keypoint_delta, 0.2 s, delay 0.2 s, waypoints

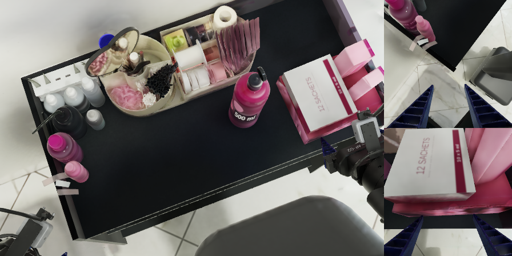R 321 1111 249, -28 67 69, 93 0 37, 86. L -258 995 8, 23 88 41, 87 0 -50, 55. Camera 1140, 0 97 23, 100 0 0

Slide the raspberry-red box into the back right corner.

R486500536504500501495499498 L500500500504500499496500503
